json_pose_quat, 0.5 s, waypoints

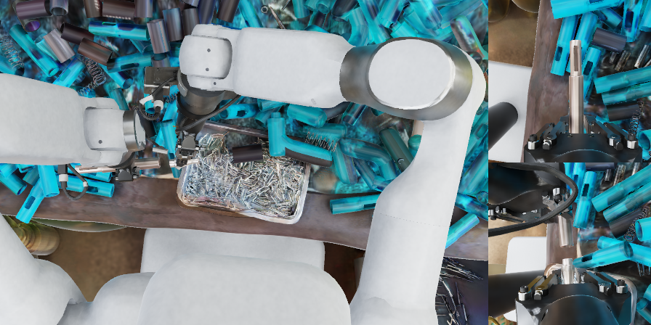R 294 110 102, -42 20 -88, 91 11 -41, 20. L 280 194 97, 1 0 -100, 99 17 1, 21. Camera 115 -30 1260, 16 1 -99, 9 -100 0
{"right": {"position": [0.294, 0.110, 0.102], "rotation": [0.230, -0.661, -0.710, 0.073], "gripper": 0.020}, "left": {"position": [0.280, 0.194, 0.097], "rotation": [0.003, 0.643, 0.766, 0.001], "gripper": 0.021}}

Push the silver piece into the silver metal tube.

{"right": {"position": [0.296, 0.118, 0.101], "rotation": [0.226, -0.662, -0.710, 0.072], "gripper": 0.000}, "left": {"gripper": 0.000}}
